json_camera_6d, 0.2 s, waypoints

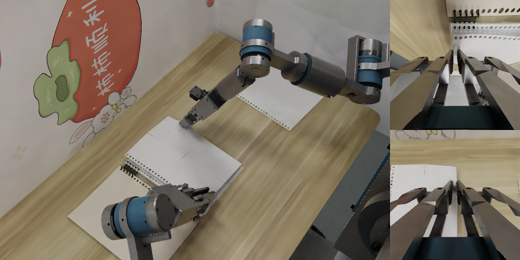R -24 -23 1150, -40 28 87, 62 -62 48, 8. L 28 151 1014, 43 1 90, -78 -49 38, 8. Camera 953, 0 -61 -79
{"right": {"position": [-0.024, -0.023, 1.150], "rotation": [-0.675, -0.734, -0.072, 0.620, -0.618, 0.484], "gripper": 0.008}, "left": {"position": [0.028, 0.151, 1.014], "rotation": [-0.449, 0.869, 0.207, -0.781, -0.494, 0.382], "gripper": 0.008}}

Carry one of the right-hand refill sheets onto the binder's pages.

{"right": {"position": [-0.025, -0.021, 1.151], "rotation": [-0.680, -0.729, -0.081, 0.613, -0.626, 0.482], "gripper": 0.000}, "left": {"position": [0.027, 0.153, 1.015], "rotation": [-0.452, 0.867, 0.211, -0.779, -0.499, 0.380], "gripper": 0.000}}
